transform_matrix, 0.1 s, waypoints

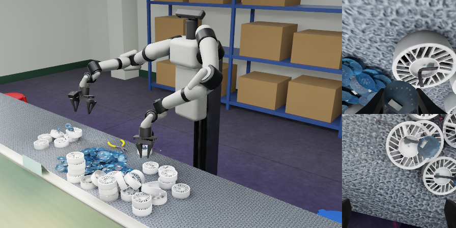R 442 -433 157, 24 10 -97, 42 -91 1, 89. L 405 94 72, 19 17 -97, -67 75 0, 30. Base. Camera 1280 1316 824, -61 -72 -34, -76 65 0
right matrix: 0.876 0.420 0.236 0.442 0.408 -0.907 0.101 -0.433 0.257 0.007 -0.966 0.157; gripper: 0.089
left matrix: -0.721 -0.666 0.191 0.405 -0.645 0.746 0.169 0.094 -0.255 -0.001 -0.967 0.072; gripper: 0.030
base: 0.000 0.000 0.000

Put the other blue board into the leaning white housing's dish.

right matrix: 0.877 0.417 0.239 0.442 0.407 -0.909 0.095 -0.432 0.257 0.014 -0.966 0.157
left matrix: -0.662 -0.712 0.232 0.403 -0.678 0.702 0.218 0.107 -0.318 -0.013 -0.948 0.072; gripper: 0.025
base: 0.000 0.000 -0.001
